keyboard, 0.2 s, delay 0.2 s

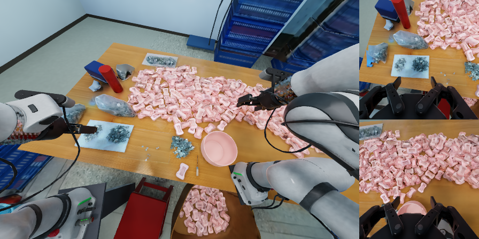R 363 397 283, -2 95 31, 98 7 -16, 90. L -361 426 157, -2 95 33, 100 4 -6, 90. Camera 699, 7 89 45, 100 -8 0

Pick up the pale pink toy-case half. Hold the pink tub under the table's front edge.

R> a30 f22 s17 k3 e5 j1 x30 L> d50 f23 s18 k2 e3 x18
